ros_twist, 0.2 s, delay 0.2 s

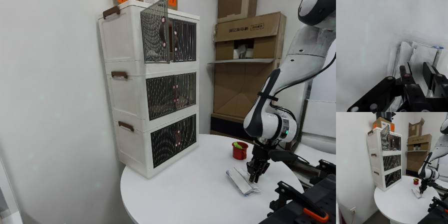R 420 -118 49, 1 24 -97, 8 97 24, 24. Camera 22 510 586, 85 -44 -29, -48 -88 -5

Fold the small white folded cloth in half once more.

twist: {linear: {x: 0.002, y: 0.001, z: 0.001}, angular: {x: 0.01, y: 0.02, z: 0.02}}
gripper: {position: 0.024}
